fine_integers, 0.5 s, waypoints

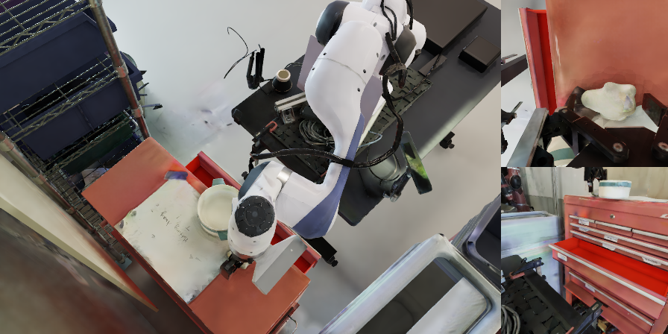R 701 212 19, 0 -9 -100, 99 11 -1, 83. Camera 864 417 1030, -30 -33 -89, -75 66 0
70145,21233,1931,20504,22934,-994,8251

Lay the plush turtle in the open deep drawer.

70136,21144,804,20505,22940,-983,3829
